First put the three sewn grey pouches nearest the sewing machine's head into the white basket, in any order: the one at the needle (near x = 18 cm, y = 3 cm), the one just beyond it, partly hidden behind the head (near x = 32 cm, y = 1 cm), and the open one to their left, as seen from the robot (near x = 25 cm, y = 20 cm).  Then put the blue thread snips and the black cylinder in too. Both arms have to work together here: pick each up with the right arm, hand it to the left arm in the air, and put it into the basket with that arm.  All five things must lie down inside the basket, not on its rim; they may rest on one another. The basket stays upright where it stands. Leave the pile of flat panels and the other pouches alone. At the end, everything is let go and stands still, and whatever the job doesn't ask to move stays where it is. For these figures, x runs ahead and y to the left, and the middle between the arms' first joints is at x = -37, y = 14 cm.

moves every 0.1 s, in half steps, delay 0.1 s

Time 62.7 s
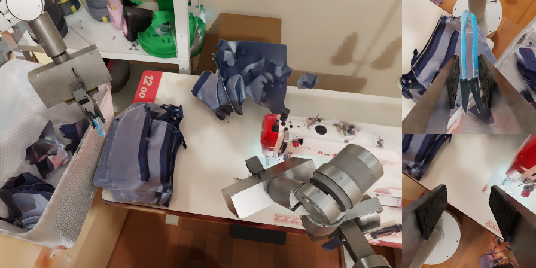C558 R524677332485586550591493540046e563679306 L422680369524591467411506454020e348626346

L370496444504502514490e396472443
L397496447504502512490e417476448
L425498457501502508490e441482458
L456500474e466488475
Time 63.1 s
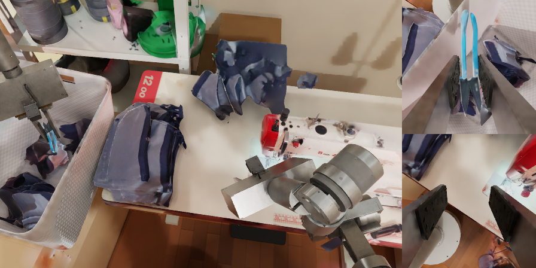C558 R524677332485586550591493540046e563679306 L400679358515594469410500456020e331622337

L482500490e486496490
L496500499
hold
hold
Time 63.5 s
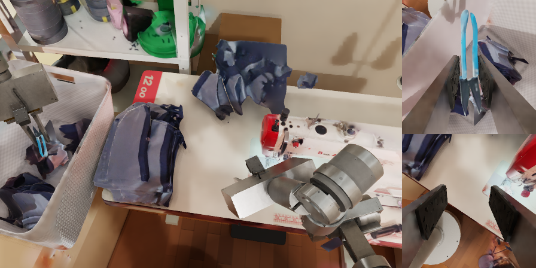C558 R524677332485586550591493540046e563679306 L398679357515594469410499456020e327622334

hold
L501520506502496502490e500510500
L503576520504490501490e493538495
L499644533508484501490e486570486
L491694534512482500490e478594473
L481720521514484500490e474604461
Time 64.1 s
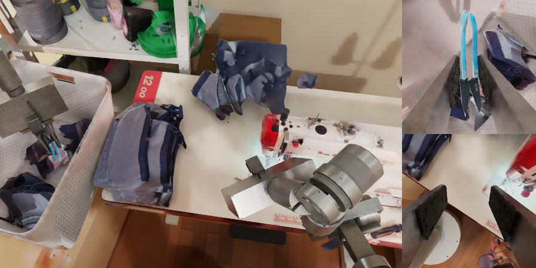C558 R524677332485586550591493540046e563679306 L398705363518596477415503447019e325633331

L474720502516490502490e473600452
L473694484514496502490e474586449
L478650473512500500490e479566455
L484592476508500499490e485540468
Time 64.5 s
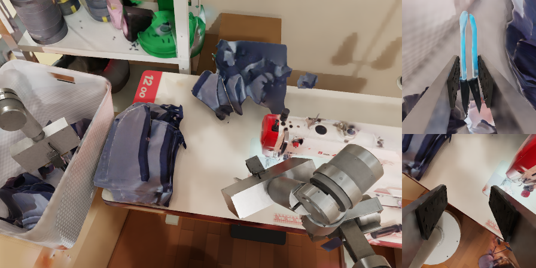C558 R524677332485586550591493540046e563679306 L393745362518598489418509444017e320650324

L492536489502500500484e494514487
L497506496500500500485
L500500500500500500485
hold
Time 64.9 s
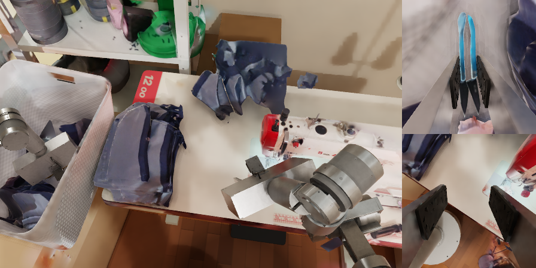C558 R524677332485586550591493540046e563679306 L392750359518598489418509444017e319653320

hold
L500510500
L500520500
L502518500e508540487
L500516500e509550480
